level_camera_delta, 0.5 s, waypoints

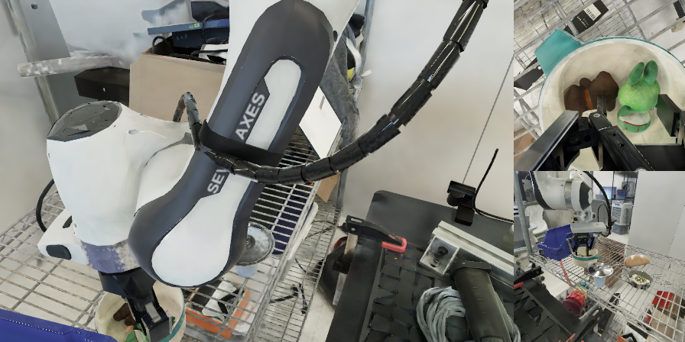R -160 528 325, 0 100 0, 61 0 -80, 53. Camera 564, 0 61 80, 100 0 0

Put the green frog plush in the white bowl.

R501444500499500500501
